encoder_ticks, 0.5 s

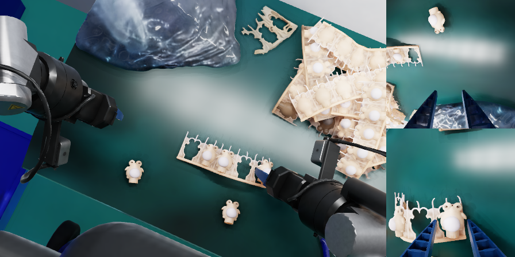R joints -16 -46 43 -90 -70 40 -73, 297 -118 27, 18 56 -81, 7 -83 -56, 39. L joints -46 77 -77 -119 -112 -36 34, 276 192 125, 9 -37 -93, 1 93 -37, 32. Camera 169 -17 1073, 15 7 -99, 41 -91 0
1869,1520,2532,1023,1248,2500,1216,39,1524,2926,1173,696,779,1635,2437,32

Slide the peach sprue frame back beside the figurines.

1864,1522,2533,1029,1245,2503,1217,0,1524,2926,1173,696,779,1635,2437,31
